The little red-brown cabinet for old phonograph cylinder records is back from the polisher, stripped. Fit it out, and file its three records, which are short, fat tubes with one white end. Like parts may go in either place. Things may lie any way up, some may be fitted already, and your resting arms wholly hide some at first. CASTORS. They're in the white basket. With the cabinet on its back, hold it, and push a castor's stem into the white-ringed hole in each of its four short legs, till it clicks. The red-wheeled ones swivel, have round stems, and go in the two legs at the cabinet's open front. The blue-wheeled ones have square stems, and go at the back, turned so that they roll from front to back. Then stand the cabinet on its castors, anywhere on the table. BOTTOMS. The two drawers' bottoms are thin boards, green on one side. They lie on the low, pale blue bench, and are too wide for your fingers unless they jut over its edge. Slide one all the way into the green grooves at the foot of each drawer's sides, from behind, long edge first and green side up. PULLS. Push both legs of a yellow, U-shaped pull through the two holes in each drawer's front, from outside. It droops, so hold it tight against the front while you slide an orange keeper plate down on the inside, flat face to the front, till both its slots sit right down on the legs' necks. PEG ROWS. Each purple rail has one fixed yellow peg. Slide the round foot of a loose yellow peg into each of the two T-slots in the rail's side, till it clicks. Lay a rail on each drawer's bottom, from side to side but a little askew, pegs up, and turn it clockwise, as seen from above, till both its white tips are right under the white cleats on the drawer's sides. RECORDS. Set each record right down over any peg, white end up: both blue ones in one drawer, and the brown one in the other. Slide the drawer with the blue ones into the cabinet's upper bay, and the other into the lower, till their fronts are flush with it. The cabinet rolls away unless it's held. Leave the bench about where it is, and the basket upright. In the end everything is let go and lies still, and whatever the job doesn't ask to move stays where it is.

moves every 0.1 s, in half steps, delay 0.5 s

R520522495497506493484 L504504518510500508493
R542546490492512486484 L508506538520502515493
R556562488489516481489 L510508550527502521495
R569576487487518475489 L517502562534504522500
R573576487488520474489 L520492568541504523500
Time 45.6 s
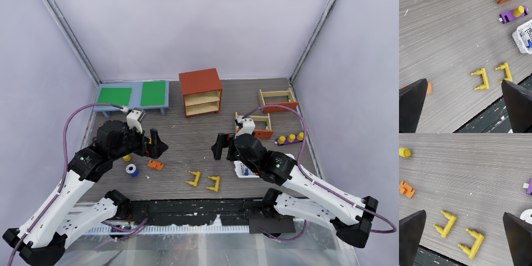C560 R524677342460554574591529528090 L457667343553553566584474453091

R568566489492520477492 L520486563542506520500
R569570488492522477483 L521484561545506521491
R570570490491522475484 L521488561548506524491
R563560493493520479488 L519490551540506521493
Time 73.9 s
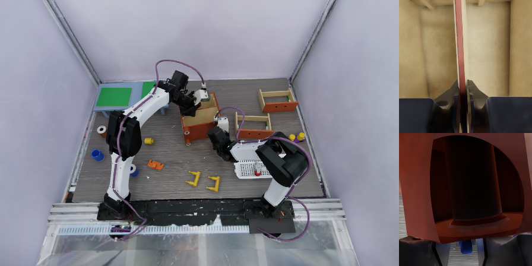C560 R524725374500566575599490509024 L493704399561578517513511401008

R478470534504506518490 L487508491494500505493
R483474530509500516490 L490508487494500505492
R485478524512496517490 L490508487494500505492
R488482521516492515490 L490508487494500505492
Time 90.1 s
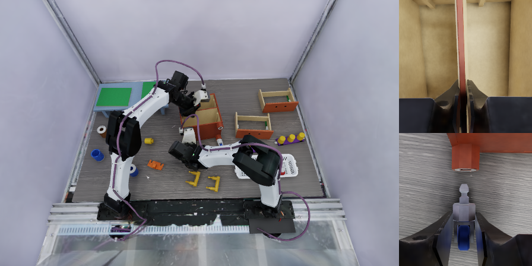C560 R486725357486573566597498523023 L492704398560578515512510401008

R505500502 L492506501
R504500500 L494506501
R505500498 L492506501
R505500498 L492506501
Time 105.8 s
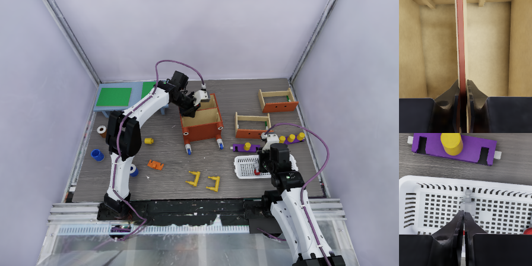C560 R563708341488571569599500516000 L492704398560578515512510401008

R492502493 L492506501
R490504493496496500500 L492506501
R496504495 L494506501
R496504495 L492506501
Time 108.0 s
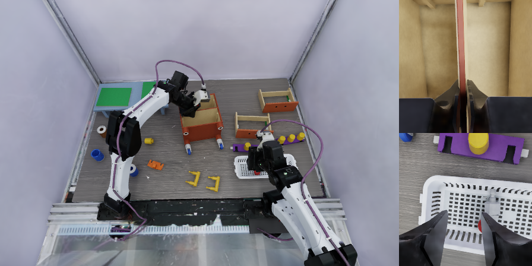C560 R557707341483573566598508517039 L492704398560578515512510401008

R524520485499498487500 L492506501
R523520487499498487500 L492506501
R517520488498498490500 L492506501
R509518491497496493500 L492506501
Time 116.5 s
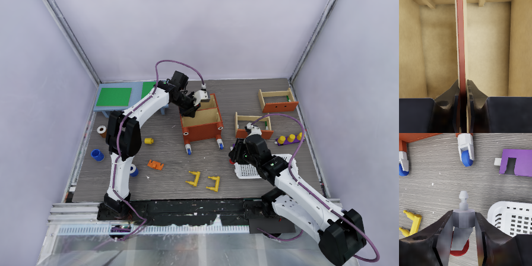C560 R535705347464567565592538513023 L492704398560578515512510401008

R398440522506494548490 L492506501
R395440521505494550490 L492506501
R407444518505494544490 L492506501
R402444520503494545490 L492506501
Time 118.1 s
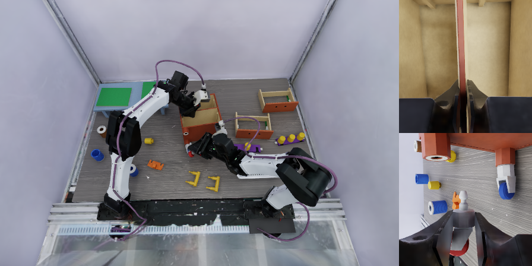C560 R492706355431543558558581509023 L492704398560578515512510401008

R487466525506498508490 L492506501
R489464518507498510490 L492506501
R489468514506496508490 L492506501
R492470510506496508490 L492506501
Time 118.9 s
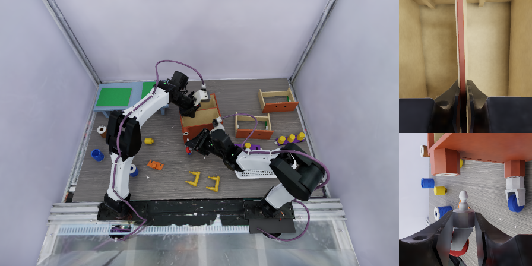C560 R489705358429541558555583509023 L492704398560578515512510401008

R493476508505498506490 L492506501
R496486502 L492506501
R498492501 L492506501
L492506501
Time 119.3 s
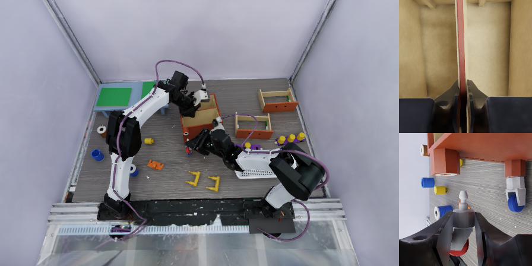C560 R489705359429541557555583509023 L492704398560578515512510401008

L492506501
L492506501
L492506501
L492506501
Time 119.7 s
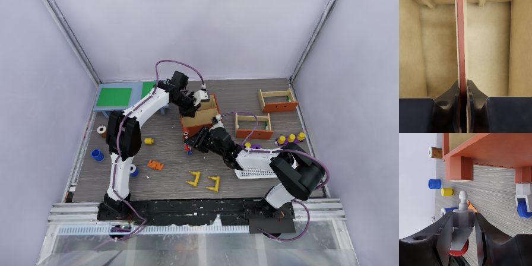C560 R488702360427537557552584511023 L492704398560578515512510401008

R501500502 L492506501
R500500504 L492506501
R497498508 L492506501
R498498510 L492506501
R499502507 L492506501
R499508503 L492506501
R499514503 L492506501
R498516505498498495490 L492506501
R500518509498496495490 L492506501
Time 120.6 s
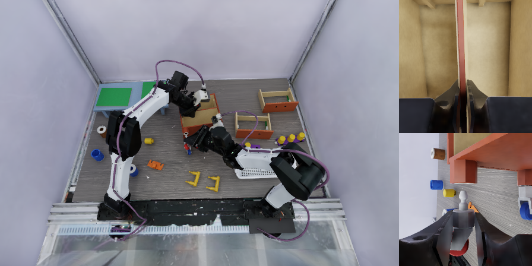C560 R487700361427536558551585512023 L492704398560578515512510401008

R500522511497498493490 L492506501
R501522517498500495490 L492506501
R501520526498502495490 L492506501
R501516537500506496490 L492506501
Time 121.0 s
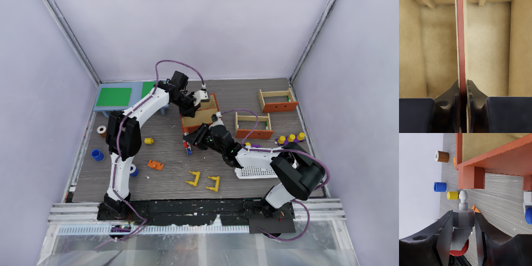C560 R487698362426534559550586513023 L492704398560578515512510401008

R502508548501510497490 L492506501
R504502553503512503490 L492506501
R507496558504516509490 L492506501
R509490559505518520490 L492506501
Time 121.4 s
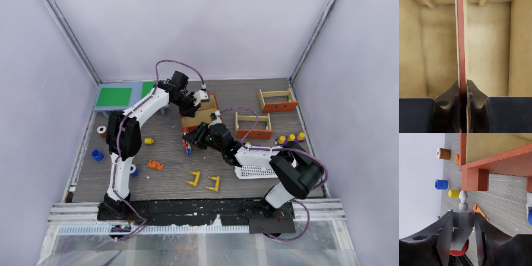C560 R486698362424534556549586514023 L492704398560578515512510401008

R512482560506520528490 L492506501
R516486561504524524490 L492506501
R525492559506526519490 L494506501
R529496559507528515490 L494506501
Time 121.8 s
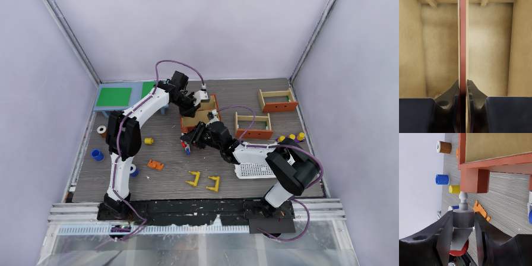C560 R484699363421535551548587514023 L492704398560579515512510401007

R531502558506528513490 L494506501
R532506560506530508490 L494506501
R532506560505530506490 L494506501
R532506560506532504490 L494506501
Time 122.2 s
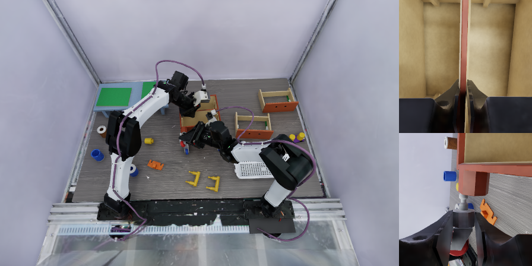C560 R482700363417531547541590513023 L492704398560579515511511401007

R532506560505532502490 L494506501
R532506560507532501490 L494506501
R534506559507532501490 L494506501
R534506559507532501490 L494506501
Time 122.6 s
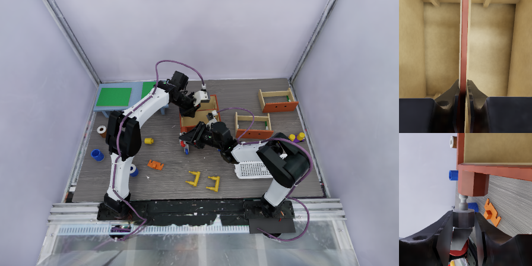C560 R482700363415527546536592512023 L492704398560579515511511401007

R534506559507532501490 L494506501
R534506559506532499490 L494506501
R534506559506532499490 L494506501
R534506559506532499490 L494506501
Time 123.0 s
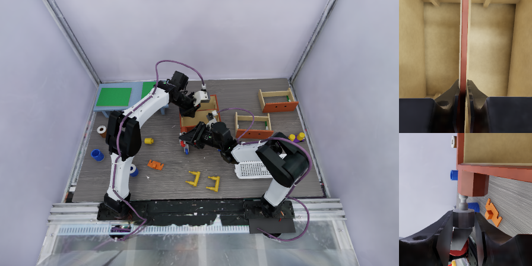C560 R482700363415526546535593512023 L492704398560579515511511401007

R532506560506532499490 L494506501
R532506560506532499490 L494506501
R534506559506532499490 L494506501
R500500500500500500490 L494506501
L494506501
L494506501
R502502504 L494506501
R504504498501506497490 L494506501
R505508491501508493490 L494506501
R510510489500514489490 L494506501
R516514493500520485490 L494506501
R521518493501522482490 L494506501
R525528493501524478490 L494506501
R527540492497524473490 L494506501
R528546489496524471490 L494506501
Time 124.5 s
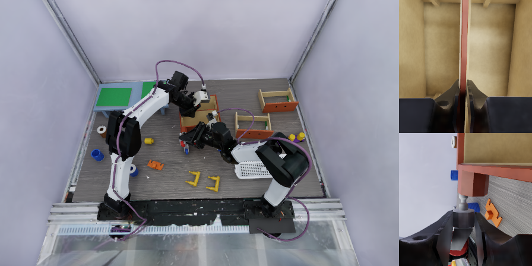C560 R482700363415526546535593512023 L492704398560579515511511401007

R526540488497522473490 L494506501
R525534491498520477490 L494506501
R518526492498514481490 L494506501
R513518494501508487490 L494506501
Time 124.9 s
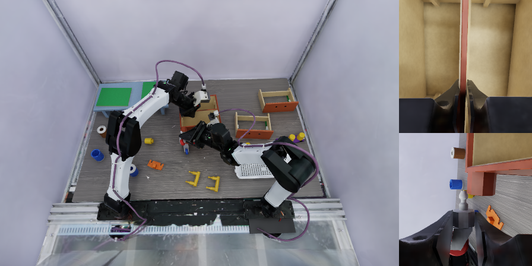C560 R482698364421527554539591511023 L492704398560579515511511401007

R508518494500504489490 L494506501
R506516493500502491490 L494506501
R506514493499502494490 L494506501
R505514491499502494490 L494506501
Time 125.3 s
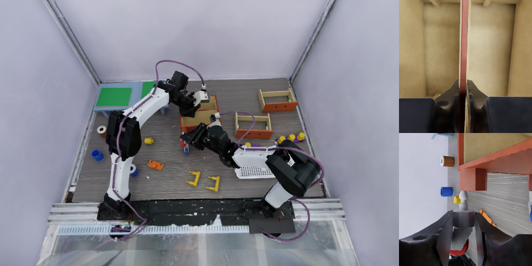C560 R484699363428533561547588508023 L492704398560579515511511401007

R505514491499502494490 L494506501
R506514493499502494490 L494506501
R506512493499502494490 L494506501
R506512493 L494506501
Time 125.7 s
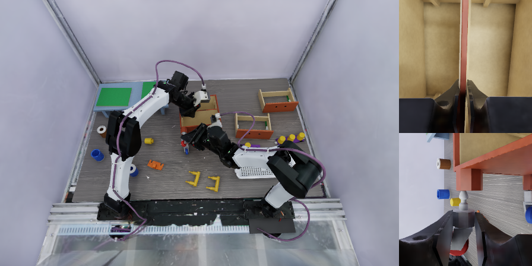C560 R485699363430534562549587507023 L492704398560579515511511401007

R504510494 L494506501
R504508494 L494506501
R503508497 L494506501
R503506497 L494506501
L494506501
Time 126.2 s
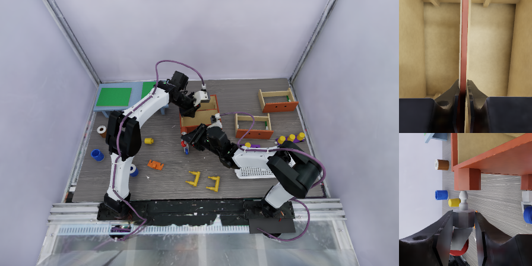C560 R485700363431535563550586507023 L492704398560579515511511401007

L494506501
L494506501
L494506501
L494506501
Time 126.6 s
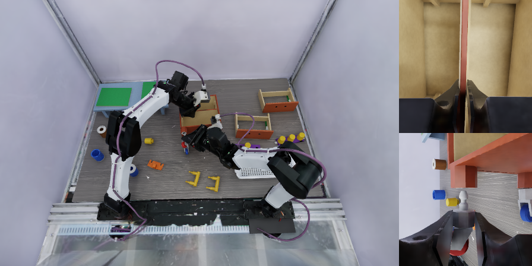C560 R485700362432537563552585506023 L492704398560579515511511401007

L494504501
L494506501
L494506501
L494506501
L494506501
L494506501
L494506501
L494506501
L494506501
L494506501
R496500502 L494506501
R494500501 L494506501
R492500501 L494506501
R490500502 L494506501
R491500504 L494506501
R494502505 L494506501
R494502505 L494506501
R494500505 L494506501
R494500511 L494506501
R497500517 L494506501
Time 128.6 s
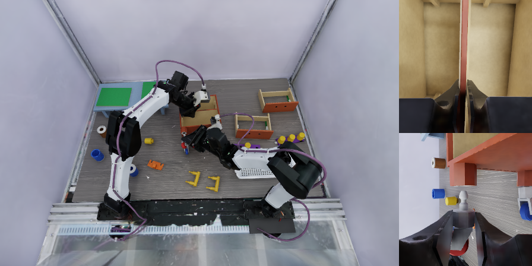C560 R485701361431537563552585507023 L492704398560579515511511401007

R497500519 L494506501
R497498523 L494506501
R496496526 L494506501
R495494522 L494506501
R497496517 L494506501
R495496513 L494506501
R497496512 L494506501
R497496512 L494506501
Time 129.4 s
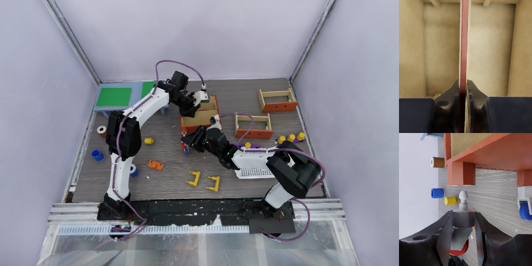C560 R485701362431537562552585506023 L492704398560579515511511401007

R496496511 L494506501
R496496506 L494506501
R496498502 L494506501
L494506501
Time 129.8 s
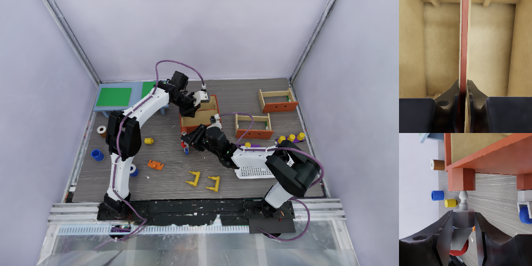C560 R485701363432537563552585506023 L492704398560579515511511401007

L494506501
L494506501
L494506501
L494506501
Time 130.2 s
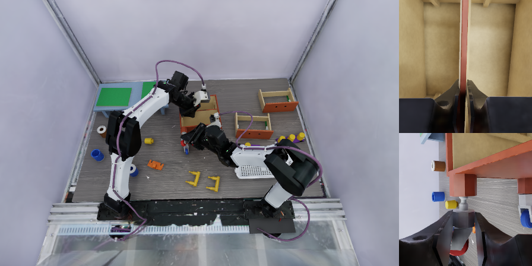C560 R484701364432537563552585506023 L492704398560579515511511401007

R500496509 L494506501
R498494516503500501490 L494506501
R498490525505500502490 L494506501
R495486533506502504490 L494506501
R495482537507504510490 L494506501
R495480533506504517490 L495506502
R495472522505502526490 L494506501499496503493
R495466518504502533490 L495506502
R497472517505506531490 L495506502499494503493
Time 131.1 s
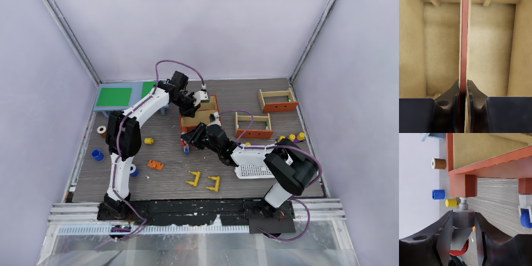C560 R484701365430537561551585507023 L492704398560579515511511401007

R499476518505508526490 L495506502499494503493
R504482518505508520490 L495504502499494503493
R506488517503508516490 L496506502499494503493
R507494516502510514490 L496504502499492503493
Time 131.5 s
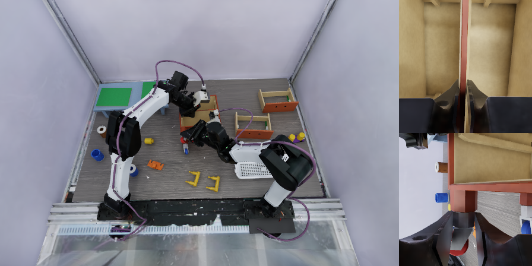C560 R483701368428534561548588508024 L492704398560579515510511401008

R508494518501510513490 L496506502497492503493
R508494518501510508490 L496506502497492503493
R508494518501510506490 L496504502499492503493
R508494518502512505490 L496504502499492503493
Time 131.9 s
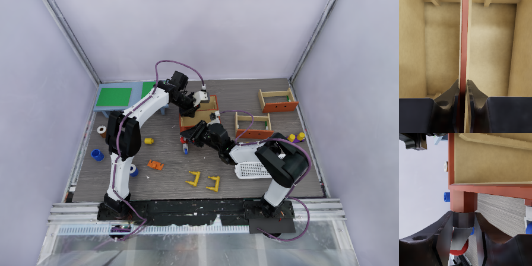C560 R483701368425528560541591507023 L492704398560579515509512401008

R508494518502512505490 L496504502497492503493
R508494518502512505490 L496506502497492503493
R508494518502512504490 L496504502499492503493
R508494518502512504490 L496504502499492503493
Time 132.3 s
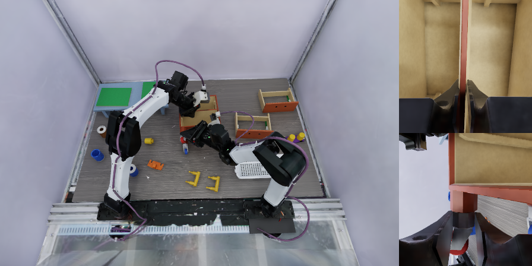C560 R483702368424526560537593507024 L492704398560579515509512401008

R508494518502512504490 L496504502497492503493
R508494518502512504490 L496506502497492503493
R508494518502512504490 L496504502497492503493
R508494518502510504490 L496504502499492503493
R508494518502510504490 L496504502499492503493
R508494518502512504490 L496504502497492503493
R499498503501506502490 L496506502497492503493
R492504486500500500490 L496504502499492503493
R492504488500500500517 L496506502497492503493
R497502493500502500517 L496506502497492503493
R497504493500502500516 L496504502497492503493
R497506493 L496504502499492503493
R499508494 L496506502497492503493
R499512494 L496504502497492503493
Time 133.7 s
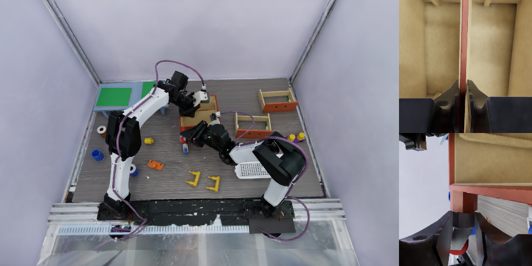C560 R483702368424526560537593507023 L492704398560579515509512401008

R502512495 L496504502499492503493
R524510485494506483500 L496506502499492503493
R545510473495510469500 L496506502497492503493
R563508456493508455500 L496506502497492503493
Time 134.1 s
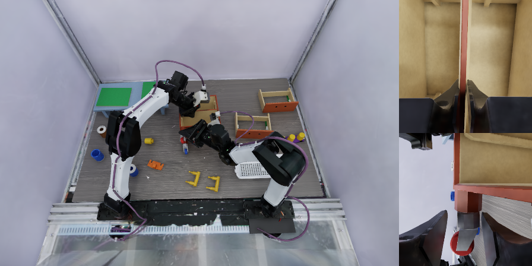C560 R482701368423524560536593509039 L492704398560579515509512401008

R574500445493504450500 L496506502497492503493
R589516449493502450500 L496504502499492503493
R602540454490500450500 L496504502499492503493
R589556464491500456500 L496506502497492503493
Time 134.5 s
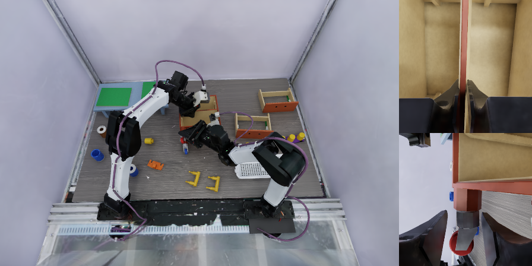C560 R483701367425527560538592507039 L492704398560579515509512401008

R596562465490498458500 L496506502497492503493
R599558466491498460500 L496504502497492503493
R608554462493496459500 L496506502499492503493
R581538466495494469500 L496504502499492503493
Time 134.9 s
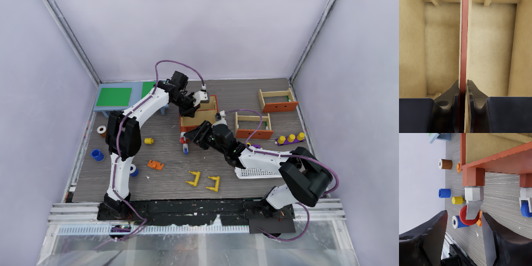C560 R490694361431536562552585508039 L492704398560579515509512401008

R579540460493490470500 L496504502497492503493
R581546457490490469500 L496506502497492503493
R597552452489490466500 L496506502499492503493
R578542458489492472500 L496504502499492503493
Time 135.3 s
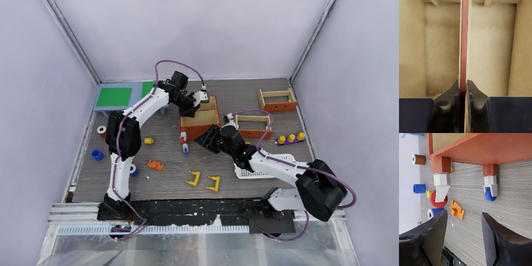C560 R503698358439548563565575506039 L492704398560579515509512401008

R576540455489490472500 L496506502497492503493
R579544451489488470500 L496504502497492503493
R589546449490488469500 L496504502499492503493
R599540451492488468500 L496504502499492503493
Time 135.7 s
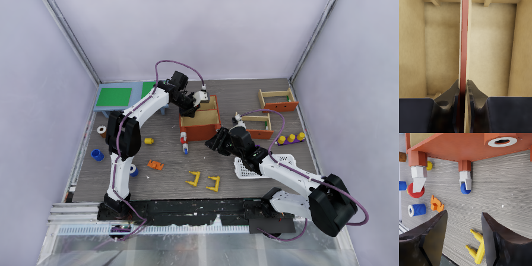C560 R514700355445554563574567507039 L492704398560579515509512401008

R598540449492486468500 L496506502499492503493
R589540449490484469500 L496504502499492503493
R588542447490484469500 L496506502497492503493
R584544444493482470500 L496504502499492503493
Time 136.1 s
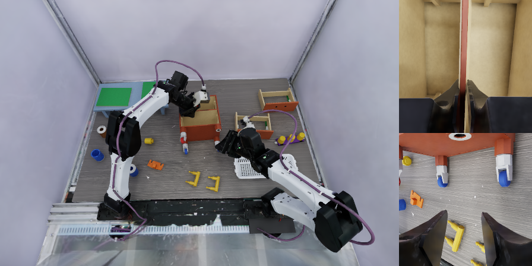C560 R525701352451560563581558508039 L492704398560579515509512401008

R575542448492482473500 L496506502499492503493
R576540450495484474500 L496506502499492503493
R574536455495484474500 L496506502497492503493
R571534459494484476500 L496504502499492503493
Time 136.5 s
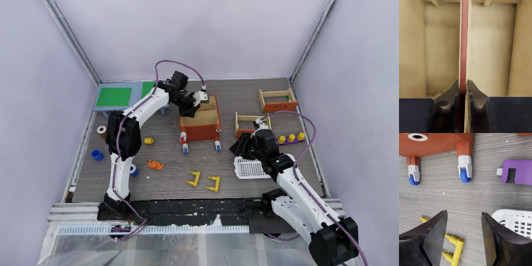C560 R541701350460564566588546509039 L492704398560579515509512401008

R572532461495486478500 L496504502499492503493
R570530460497486479500 L496506502499492503493
R569526462499486478500 L496506502499492503493
R567526463499486478500 L496504502497492503493
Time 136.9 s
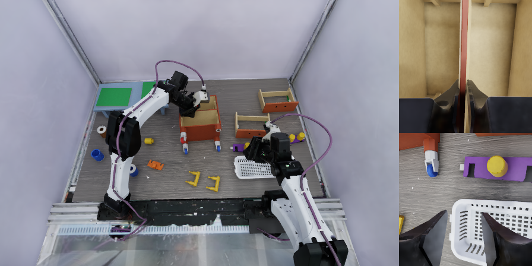C560 R555702347469566568594533510039 L492704398560579515509512401008

R563528465497486479500 L496506502497492503493
R558528467497486484500 L496504502499492503493
R536526473496486491500 L496504502499492503493
R522522477498486495500 L496506502499492503493
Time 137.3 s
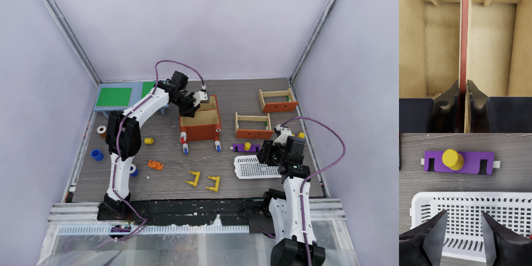C560 R570704345481569570598520507039 L492704398560579515509512401008

R513518481498486496500 L496504502499492503493
R511516482499488498500 L496506502497492503493
R511516482498492501500 L496506502497492503493
R504516485499492503500 L496504502499492503493
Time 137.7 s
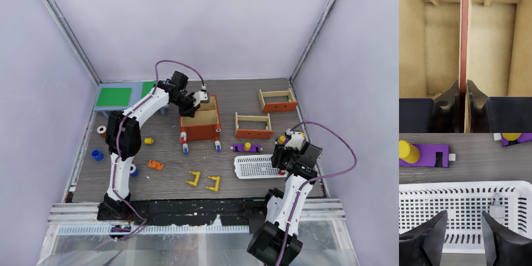C560 R584706341494571570600505503039 L492704398560579515509512401008

R497512488500492504500 L496504502499492503493
R494510492501492506500 L496506502499492503493
R494510492501494508500 L496506502497492503493
R495510494501494508500 L496506502499492503493
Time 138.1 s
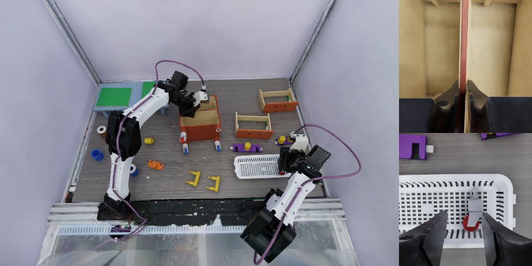C560 R591707339498572569600498505039 L492704398560579515509512401008

R495508494503494507500 L496506502499492503493
R490506498503494507500 L496504502499492503493
R487504499504494509500 L496506502497492503493
R481502502504494509500 L496506502497492503493
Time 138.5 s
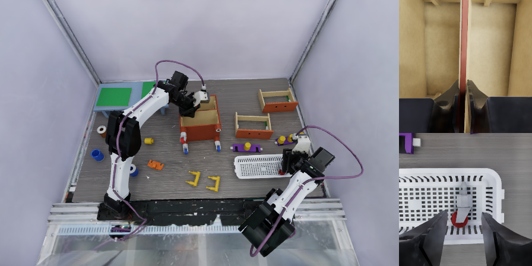C560 R594708338501573568600494505039 L492704398560579515509512401008

R480502500505494511500 L496506502497492503493
R480502500505494511500 L496504502499492503493
R480502500505496511500 L496504502499492503493
R480504500502496510500 L496504502499492503493
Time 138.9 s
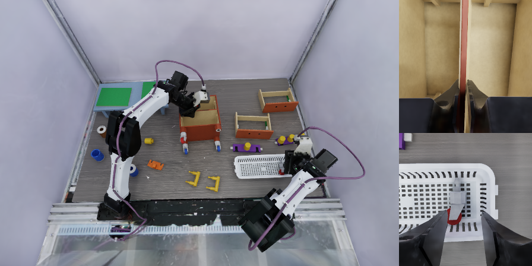C560 R596709337502574568600493505039 L492704398560579515509512401008

R481504497501496508500 L496506502497492503493
R485506496499498507500 L496504502499492503493
R489508494498500505500 L496504502499492503493
R493506494 L496506502499492503493
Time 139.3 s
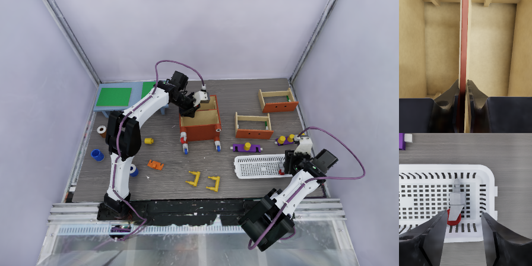C560 R596709337501573569600493506039 L492704398560579515509512401008

R497504497 L496506502499492503493
L496506502499492503493
L496506502499492503493
L496504502499492503493
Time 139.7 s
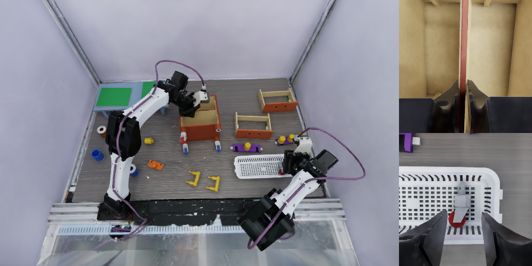C560 R594709338498572570600496507039 L492704398560579515509512401008

L496506502499492503493
L496504502499492503493
L496506502499492503493
L496506502497492503493
